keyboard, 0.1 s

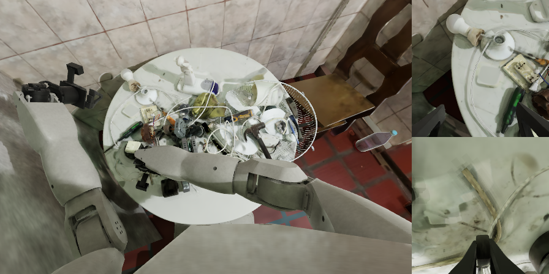R -224 873 188, -12 99 6, -95 -14 27, 13. L -430 666 426, 24 79 56, 92 0 -39, 72. Base. Head 0 69. Camera 914, 0 94 35, 100 0 0

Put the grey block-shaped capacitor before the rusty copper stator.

R> a1 f1 s1 x4
